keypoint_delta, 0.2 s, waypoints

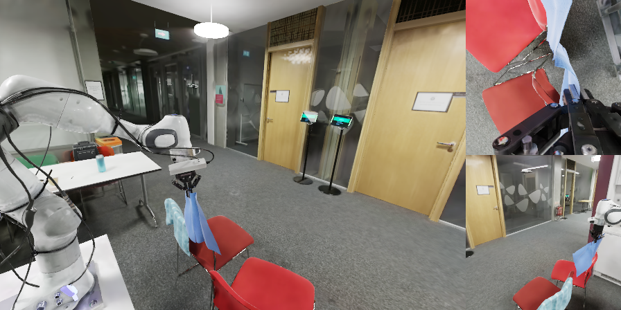R -177 420 725, 12 99 -1, -93 11 -36, 3. Camera 1495, 1 30 95, 100 -3 0

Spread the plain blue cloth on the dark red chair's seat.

R518495534488501503496499507
